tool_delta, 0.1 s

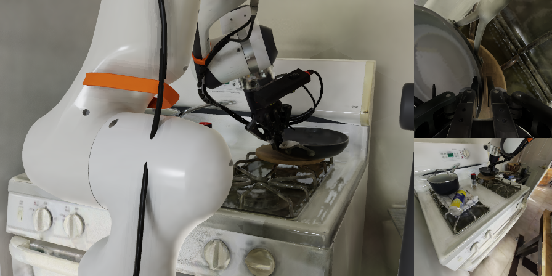R 174 272 1155, 33 93 18, -81 38 -45, 13. Camera 358, 0 22 98, 100 0 0

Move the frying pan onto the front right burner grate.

R495498505500500500487
